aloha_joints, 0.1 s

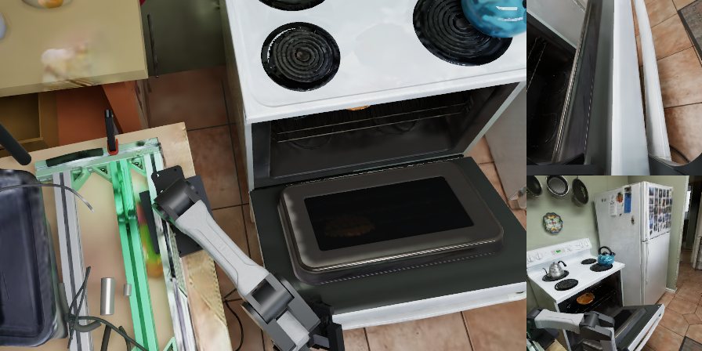R joints -65 184 97 4 -56 -37, 259 -258 -338, 78 29 -55, -11 -81 -58, 74. Camera 53 -413 1173, 12 34 -93, 95 -32 0
[-1.138, 3.215, 1.692, 0.078, -0.982, -0.652, 1.00]

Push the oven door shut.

[-1.071, 2.969, 1.438, 0.017, -0.997, -0.587, 1.00]
